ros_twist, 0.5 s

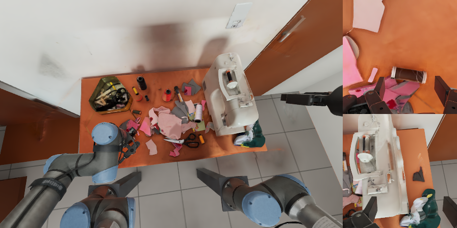R 376 -412 421, 46 0 -89, -1 -100 -1, 88. L 303 215 46, 0 0 -100, -72 70 0, 71. Camera 223 1 806, 28 -4 -96, -5 -100 2

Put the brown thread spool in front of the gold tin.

right_twist: {linear: {x: 0.000, y: 0.000, z: 0.000}, angular: {x: 0.00, y: 0.00, z: 0.00}}
right_gripper: {position: 0.088}
left_twist: {linear: {x: -0.002, y: 0.000, z: -0.040}, angular: {x: 0.00, y: 0.00, z: -0.28}}
left_gripper: {position: 0.071}
